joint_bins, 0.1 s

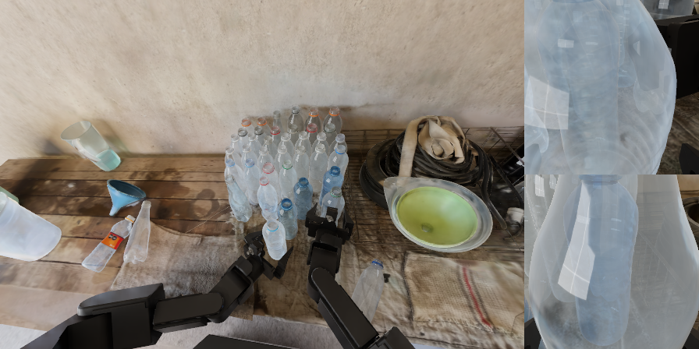R joints -23 31 47 -86 -45 -47 0, 548 -281 116, 96 -20 -17, -20 -98 1, 80. L joints 32 -9 -80 85 37 39 -3, 444 -128 107, 80 -57 -17, -58 -81 -1, 86. Camera 220 -184 704, 61 17 -78, 12 -99 -13

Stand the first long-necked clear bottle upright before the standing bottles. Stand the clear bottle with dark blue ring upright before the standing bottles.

130 130 129 121 129 122 135 206 125 123 126 139 124 135 120 224
